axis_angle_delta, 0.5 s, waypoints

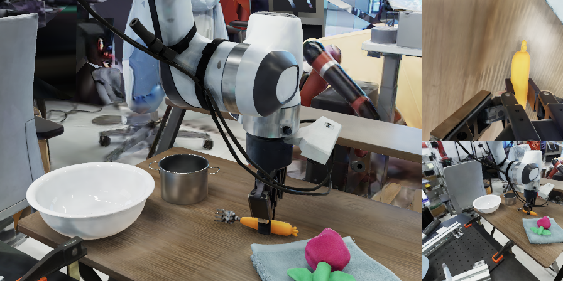R 637 10 14, 0 0 -100, -96 -28 0, 20. Camera -37 -376 459, 75 56 -36, 60 -80 0

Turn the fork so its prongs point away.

position: -1.9 0.8 6.2; rotation: 0.01 0.00 -1.00 16.5; gripper: 0.0
